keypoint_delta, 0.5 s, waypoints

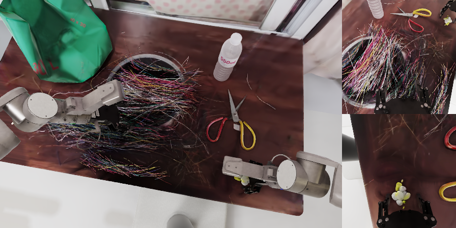R 257 757 28, -14 99 4, 26 0 97, 65. L -133 647 203, 62 77 17, 27 0 -96, 69. Camera 767, 0 95 31, 100 0 0

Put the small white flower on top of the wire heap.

R500500498503501512496501486 L500500500501500495499500504
